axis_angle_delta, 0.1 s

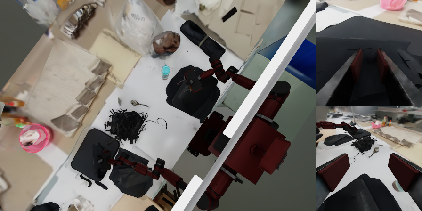R 511 -117 330, 45 78 -43, 87 -50 0, 66. L 753 807 71, 66 51 -56, 61 -79 0, 24. Camera 551 125 1290, 2 -4 -100, -82 -57 0

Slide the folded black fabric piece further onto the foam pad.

right position: 0.0 0.0 0.0; gripper: 6.6
left position: 0.4 0.4 -0.1; rotation: 0.79 -0.61 0.09 0.4; gripper: 2.4
